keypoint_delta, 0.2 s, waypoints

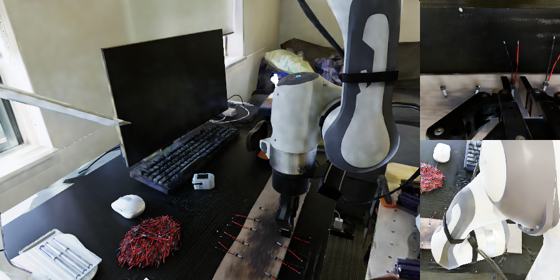R 153 476 504, 2 100 -1, -46 0 -89, 17. Camera 497, -2 44 90, 100 5 0

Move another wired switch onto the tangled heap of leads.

R496503501497500507493500499
